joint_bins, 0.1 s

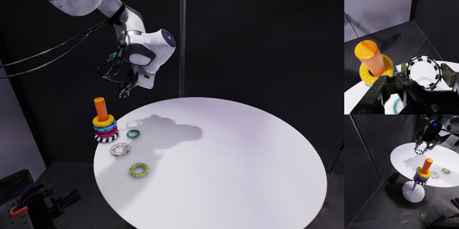R joints -4 33 14 -99 43 117 56, 608 248 194, -19 69 -70, 96 29 3, 58. Camera 205 -498 539, 59 64 -49, 72 -69 -2

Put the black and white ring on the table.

129 137 127 136 127 129 127 54
